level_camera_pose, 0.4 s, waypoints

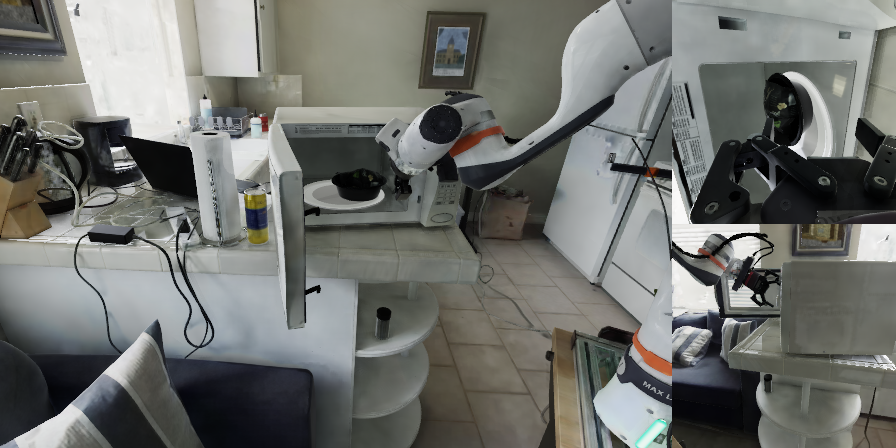R 160 264 909, -7 52 85, 7 85 -52, 87. Camera 440, 1 41 91, 100 -2 0
R540566477493552585507585448087

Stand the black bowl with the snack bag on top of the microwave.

R532563486484540590507592460087
